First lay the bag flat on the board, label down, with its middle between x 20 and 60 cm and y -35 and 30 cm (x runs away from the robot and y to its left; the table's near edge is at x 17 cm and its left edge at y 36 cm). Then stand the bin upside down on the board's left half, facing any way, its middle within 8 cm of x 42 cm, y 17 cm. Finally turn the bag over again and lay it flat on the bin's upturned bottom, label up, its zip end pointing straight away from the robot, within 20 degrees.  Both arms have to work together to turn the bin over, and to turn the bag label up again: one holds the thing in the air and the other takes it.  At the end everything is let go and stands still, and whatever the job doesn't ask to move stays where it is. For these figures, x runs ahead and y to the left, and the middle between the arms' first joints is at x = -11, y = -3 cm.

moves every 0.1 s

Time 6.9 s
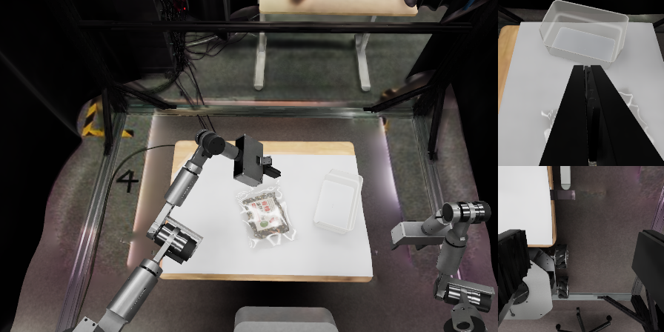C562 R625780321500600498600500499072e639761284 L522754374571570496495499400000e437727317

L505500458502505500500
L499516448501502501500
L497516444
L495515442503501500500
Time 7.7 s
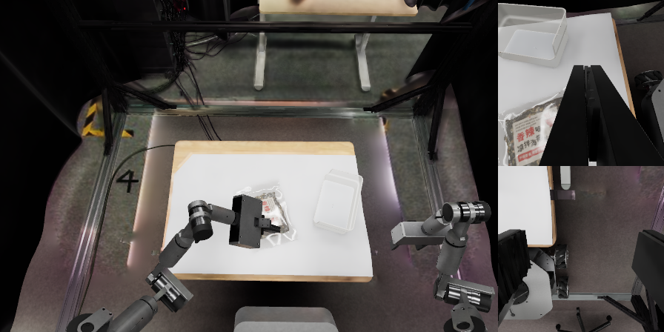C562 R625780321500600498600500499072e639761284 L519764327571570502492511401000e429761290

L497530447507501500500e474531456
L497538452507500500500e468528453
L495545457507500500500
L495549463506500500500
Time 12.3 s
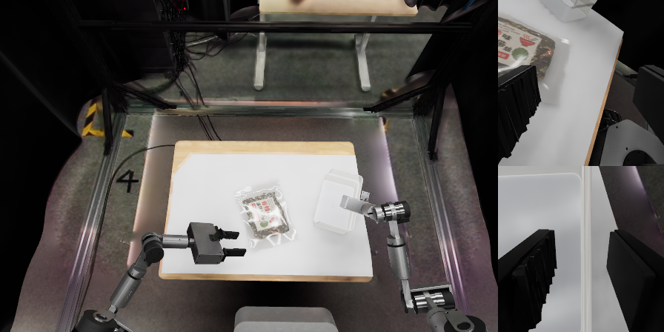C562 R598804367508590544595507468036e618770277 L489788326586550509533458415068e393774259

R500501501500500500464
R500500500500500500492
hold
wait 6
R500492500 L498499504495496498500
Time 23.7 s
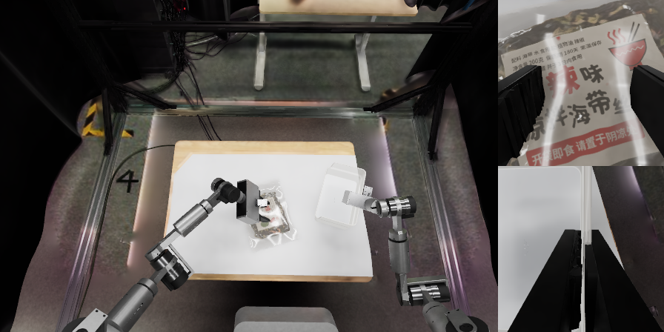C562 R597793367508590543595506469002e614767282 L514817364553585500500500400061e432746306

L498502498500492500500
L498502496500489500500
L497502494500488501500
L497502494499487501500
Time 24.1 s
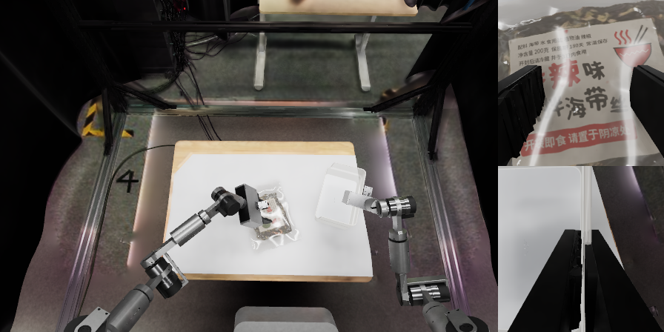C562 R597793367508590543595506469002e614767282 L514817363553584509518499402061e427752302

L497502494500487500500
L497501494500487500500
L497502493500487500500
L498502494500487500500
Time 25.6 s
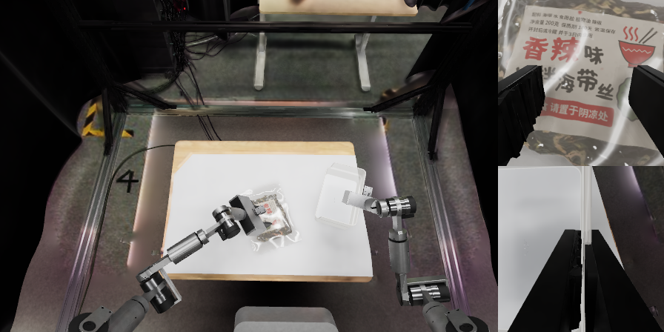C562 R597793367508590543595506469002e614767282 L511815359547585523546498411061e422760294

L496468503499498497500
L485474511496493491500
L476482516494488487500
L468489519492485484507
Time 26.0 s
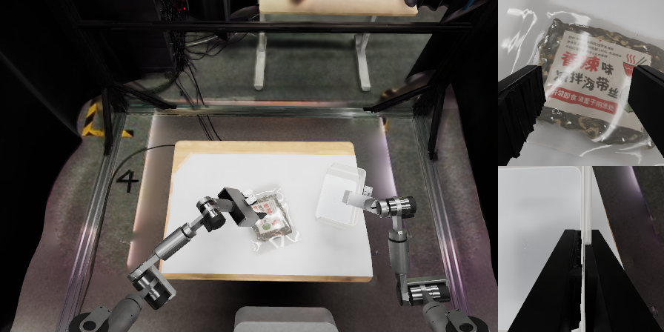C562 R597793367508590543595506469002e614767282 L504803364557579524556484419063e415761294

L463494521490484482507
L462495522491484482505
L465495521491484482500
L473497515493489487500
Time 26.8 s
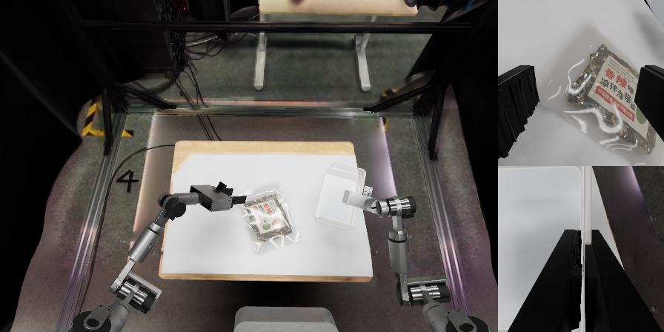C562 R597793367508590543595506469002e614767282 L486800375572562530565452441070e403765289

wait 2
L505501505502501499500
L509502509503502498500
L516503515505503497500
L524505520507504496500
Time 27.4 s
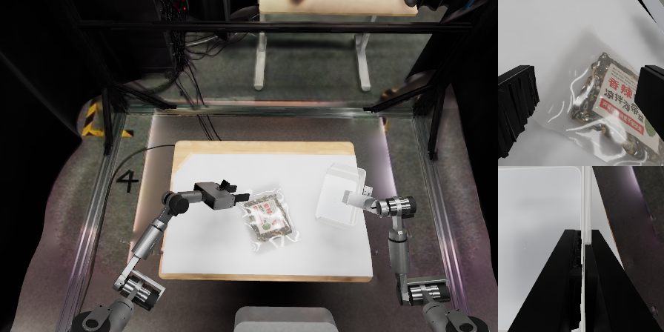C562 R597793367508590543595506469002e614767282 L491803380575558531562454436070e406763291

L527506523508505495500
L528505524509506494500
L526506518507505495500
L522508513505503496500
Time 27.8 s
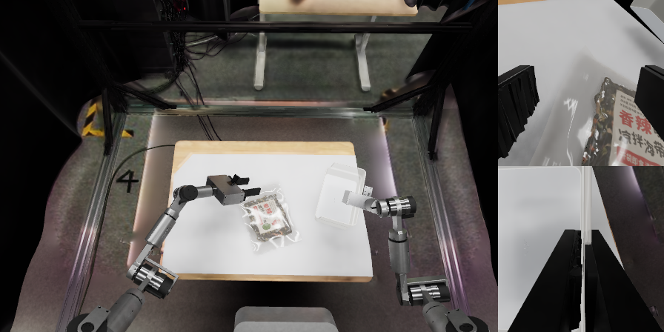C562 R597793367508590543595506469002e614767282 L502807388582548531553458426070e416759298

L516510504503501497500
L511513496
L507511495
L504508496
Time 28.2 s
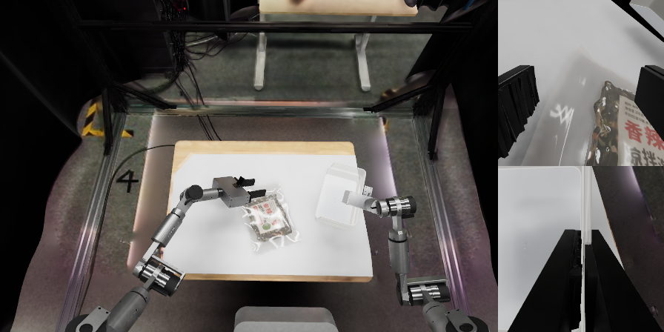C562 R597793367508590543595506469002e614767282 L507810388583546532552459425070e421758299

L501504498
hold
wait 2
L500500500
L500501500
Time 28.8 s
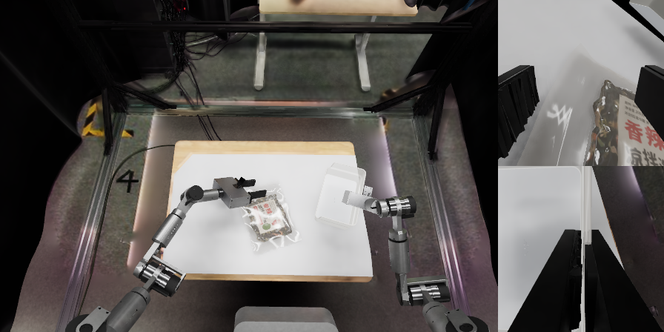C562 R597793367508590543595506469002e614767282 L507811388583546532552459425070e421758299

L500502500
L500502500
L501503500
L500503500
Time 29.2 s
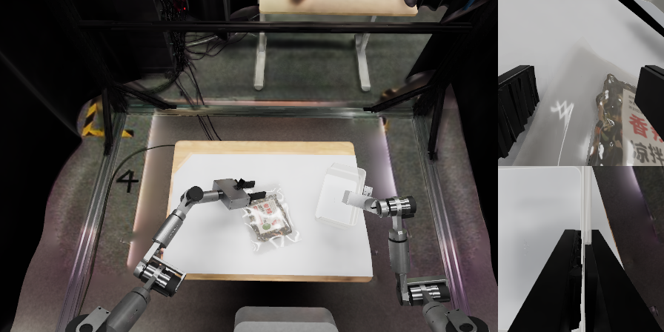C562 R597793367508590543595506469002e614767282 L506813387583547531552459425070e421758298

L500502500
L500502500
hold
L500502500
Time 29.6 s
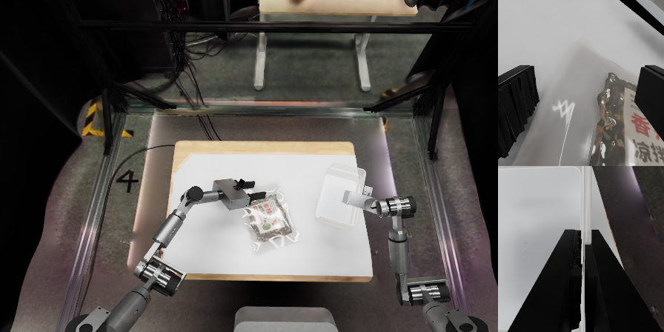C562 R597793367508590543595506469002e614767282 L506814387583546532552459425070e421758299

L500503500
L500503500
L500502500
hold
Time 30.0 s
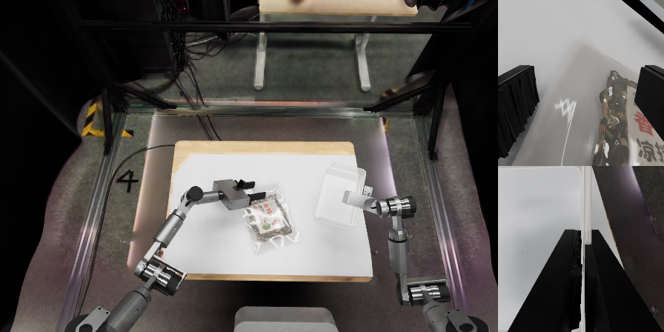C562 R597793367508590543595506469002e614767282 L506815387583546532552459425070e422757299

L500502500
L501503500
L501503500
L500503500
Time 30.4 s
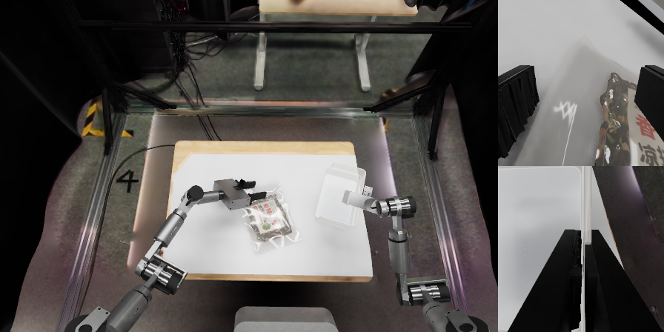C562 R597793367508590543595506469002e614767282 L507815388583546532551459425070e422757299

L500500500
L500500500
hold
hold
L500499500
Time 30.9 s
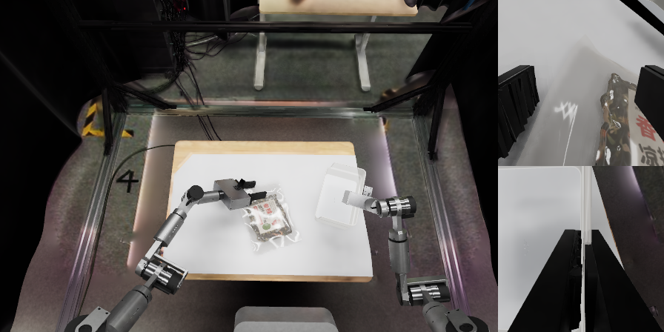C562 R597793367508590543595506469002e614767282 L507815388583546532552459425070e423757300

L500498500
L500499500500501500483
L500500499500501500483
L500499500500500500477
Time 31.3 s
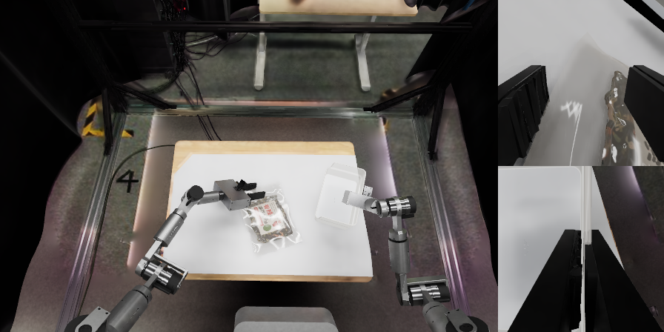C562 R597793367508590543595506469002e614767282 L507815387583546531551459425048e423757300

L500499500500500500480
L500496500500500500476
L500494500500500500480
L499494500500500500478
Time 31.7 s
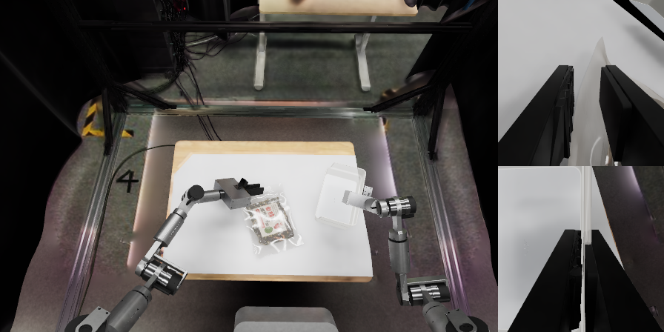C562 R597793367508590543595506469002e614767282 L508812387584545531551458425013e422757299

L499495500500500500481
L500498500500500500493
hold
hold
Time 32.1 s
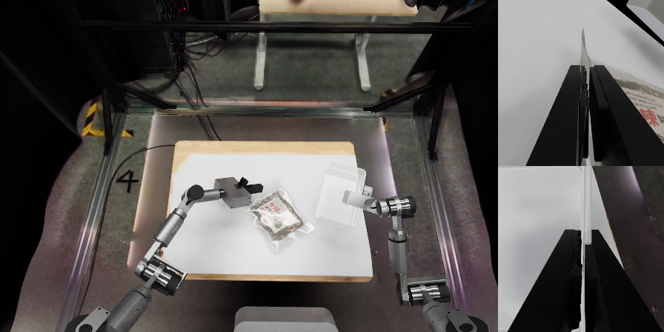C562 R597793367508590543595506469002e614767282 L508811387584545531551458425003e422757299

hold
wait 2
L498490500501501500498
L497480501502502501498
L503465500506507503498
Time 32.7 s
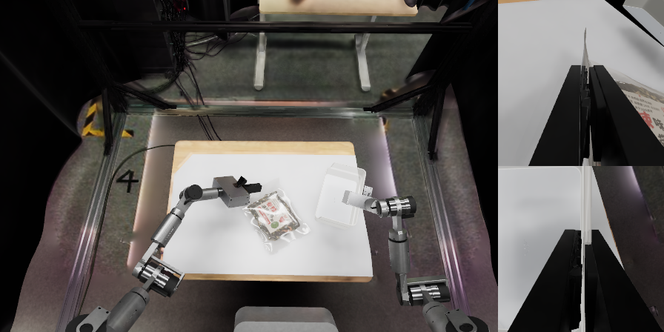C562 R597793367508590543595506469002e614767282 L507806386584546529549461422002e420757299

L510451498509512504498
L516447498512516505499
L520447497515519506499
L516459498511514505499
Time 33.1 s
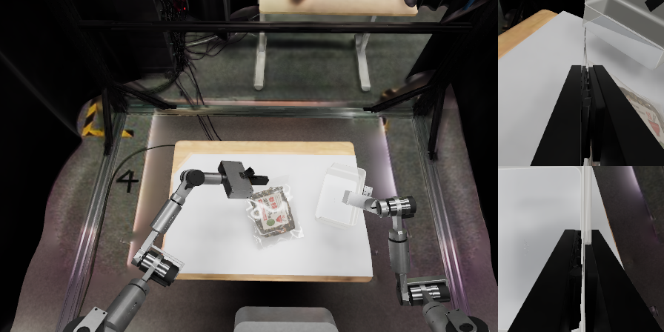C562 R597793367508590543595506469002e614767282 L513788385586549518532478408001e421751305

L511472500507509503499
L506486501504504501499
L502495501
hold
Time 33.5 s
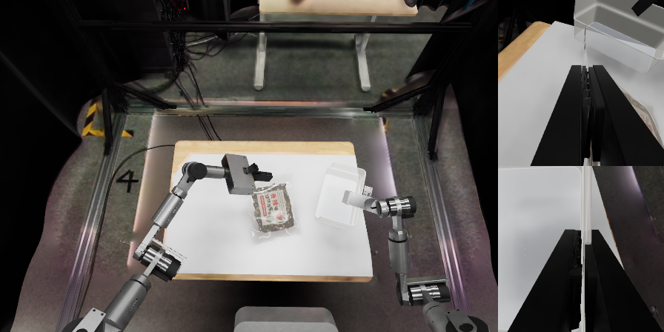C562 R597793367508590543595506469002e614767282 L516780385586550514524485404001e423746309

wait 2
L503490497501503500499
L506480494502506500499
L511463491505512500499
L514451487507517501499
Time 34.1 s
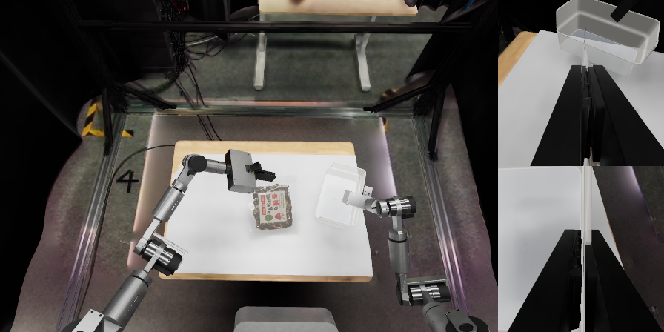C562 R597793367508590543595506469002e614767282 L519770380587550504510490401001e424741312

L515450484507516500499
L513455480507514500499
L507480466505509500499
L502502456503504500499
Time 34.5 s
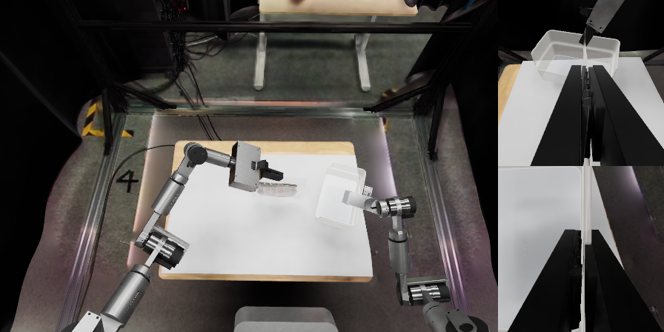C562 R597793367508590543595506469002e614767282 L523754369587549494493500400001e425738314

L497515447
L496516444501501500499
L495512442503501500499
L495509440504500500499e487539460
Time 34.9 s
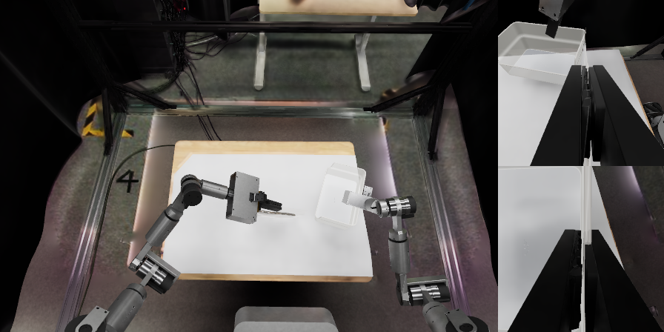C562 R597793367508590543595506469002e614767282 L521760345586550495492503400002e417756300

L496513441506500499499e489537455
L496517443507500499499
L495525444506500500499
L496531446506501500499
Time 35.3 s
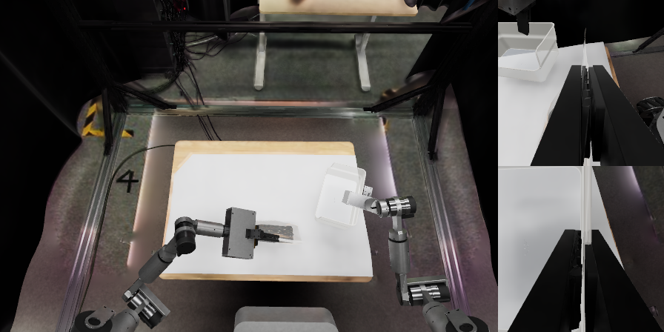C562 R597793367508590543595506469002e614767282 L518768321587550500492514401001e411770279

L496539452507501500499
L497544456507500500499
L497548462506500500499
L497551467506500500499
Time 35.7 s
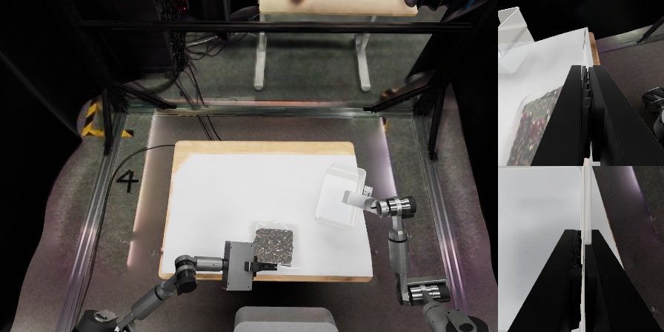C562 R597793367508590543595506469002e614767282 L517786304587548506492527404001e403776256

L497548475504500500499e488501455
L497543481503500500499
L498536488503500500499
L499533492502500500499
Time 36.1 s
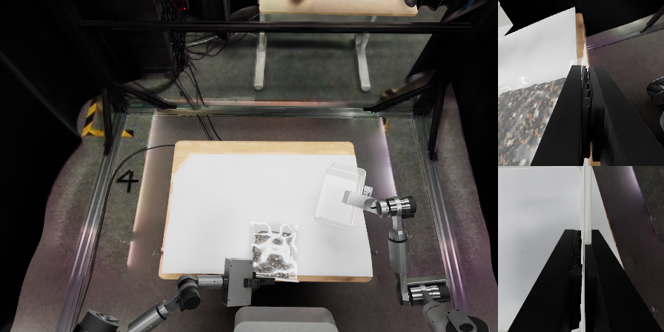C562 R597793367508590543595506469002e614767282 L517804298588547509493532406001e398776242

L499524495
L499516496501500501499
L500507498
L501502499
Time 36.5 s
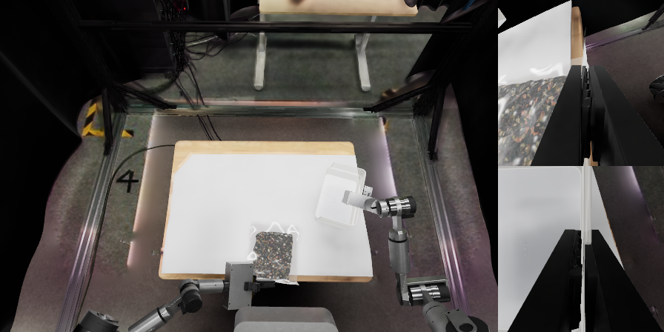C562 R597793367508590543595506469002e614767282 L517809297588547510493534406001e398775241

L500500500
hold
hold
L500500499500500500514
L500499499500500500507
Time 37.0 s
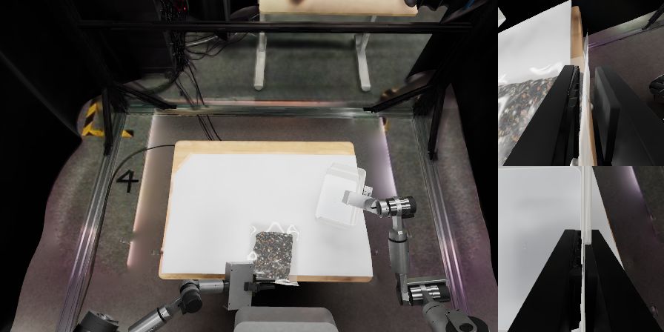C562 R597793367508590543595506469002e614767282 L517809297588547510493534406010e398775240

L500498499500500500516
L500497499500500500519
L500494498500500500522
L500491497500500499519
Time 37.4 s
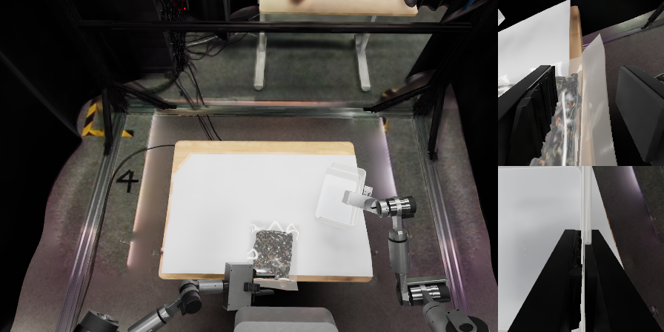C562 R597793367508590543595506469002e614767282 L516808296587548510492534406044e397775240

L497487498498499499517
L495484500496498500514
L487483512490495498506
L479483522484491497500
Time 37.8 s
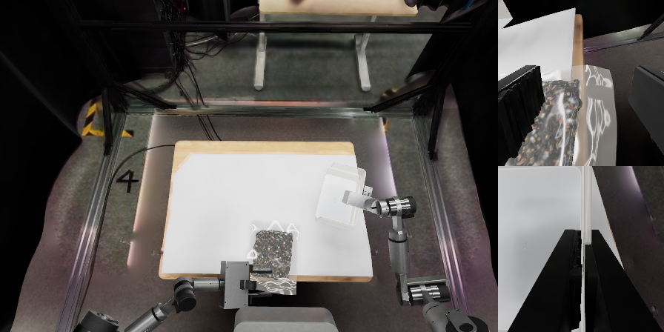C562 R597793367508590543595506469002e614767282 L512801298588547509499521402062e397775240

L474484530480489497500
L472484533478488496500
L471483536478488496505
L471484535478488496505
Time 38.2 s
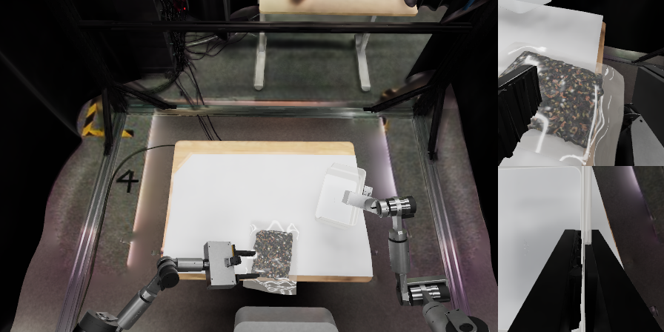C562 R597793367508590543595506469002e614767282 L502795310589545508515490402067e395775246

L472484534479488496500
L473485533480489496500
L480488525486492497500
L487492517491495499500
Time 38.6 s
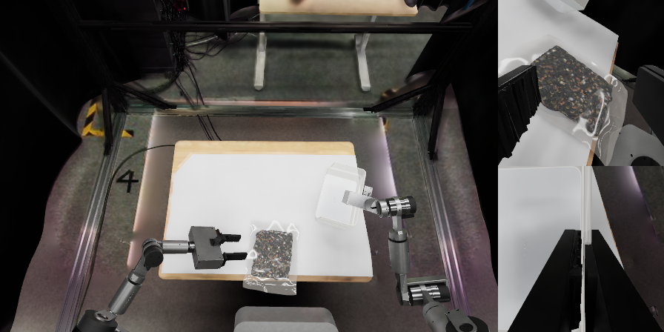C562 R597793367508590543595506469002e614767282 L491789324590544509529459413067e392775255

L494496507495498500500
L499499502
hold
hold
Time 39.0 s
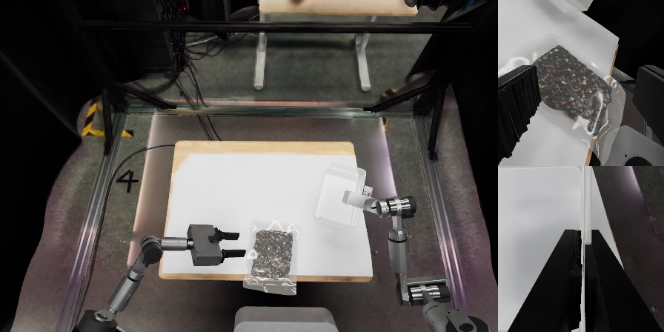C562 R597793367508590543595506469002e614768281 L490788325589544509530457415067e392774256

hold
R493497500503498501498 L498498503495497498500
R486494499507496501498 L496497506489493496500
R475490498513494501498 L492494513481488494500
R466486498518491501498 L490492517474484492500
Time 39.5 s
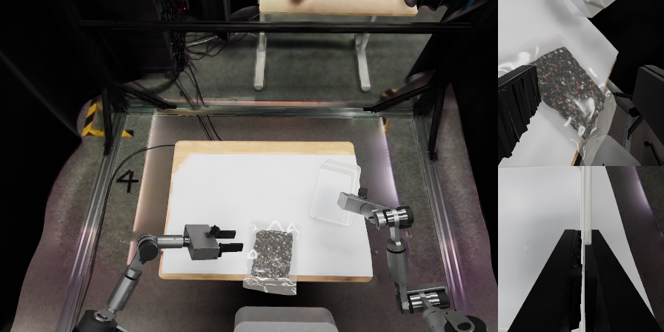C562 R590789368503581558597512477002e614771275 L487787329591540512537436433067e393775256

R462486496519490502498 L489490519471483491500
R461486496519490502498 L489491520471483490500
R460486495520489501498 L490491519471483490500
R460486495520489501498 L490491517470484489500
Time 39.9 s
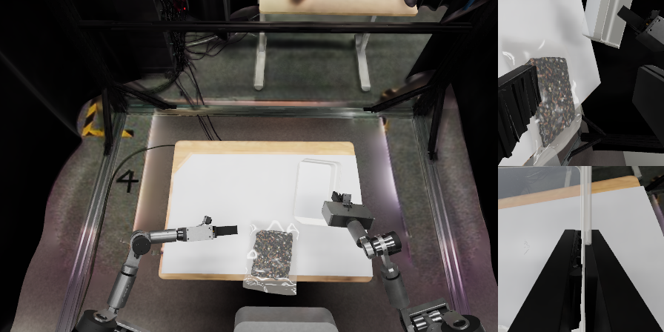C562 R572781367490559580598519498002e617775261 L482783337592534519537409481067e396776256

R461488495519490502498 L493491514471485487500
R461488495519490502498 L495492511471487486500e515504497
R461490495519489501498 L496492510470488485500e516504496
R461492496520489501498 L497491510470487484500
